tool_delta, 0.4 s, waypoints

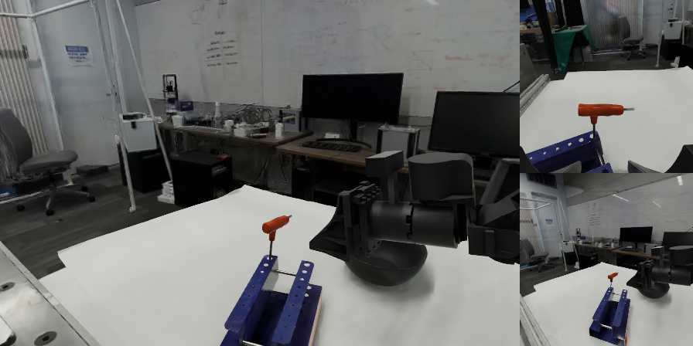R 101 280 472, -79 19 59, 61 11 78, 52. Camera 416, -1 32 95, 100 2 0

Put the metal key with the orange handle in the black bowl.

R487487530506511502499
